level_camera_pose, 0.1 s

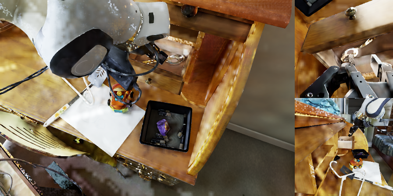R 22 434 367, 36 86 35, -71 0 71, 29. Camera 700, -1 89 46, 100 1 0
R506609342536586535429500571029

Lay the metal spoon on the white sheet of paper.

R507611345538587532434501575019
